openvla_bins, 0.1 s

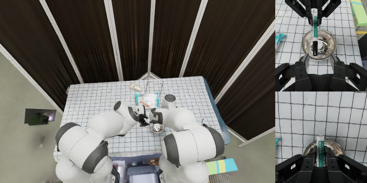R 212 228 1207, 3 57 82, 10 81 -57, 14. L 71 225 1158, 60 42 68, 8 81 -58, 45. Camera 1234, -2 -57 -82

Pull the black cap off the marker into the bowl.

130 129 127 128 128 128 1 130 128 129 128 128 128 136
